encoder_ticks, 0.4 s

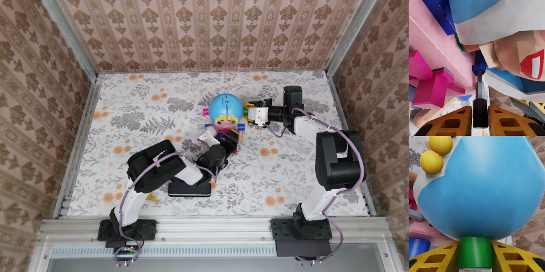R joints 4 100 57 5 -56 -83, 406 -133 155, 37 86 -36, 71 -1 71, 24. L joints -59 121 50 63 -30 -77, 340 -83 102, 87 -47 -14, -1 -31 95, 11. Camera -154 6 958, 49 2 -87, 0 -100 -3
2096,3187,2698,2101,1413,1107,24,1381,3425,2616,2764,1710,1176,11

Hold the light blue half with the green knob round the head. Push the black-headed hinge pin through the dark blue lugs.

2096,3187,2698,2102,1413,1107,0,1393,3475,2608,2891,1735,1106,0
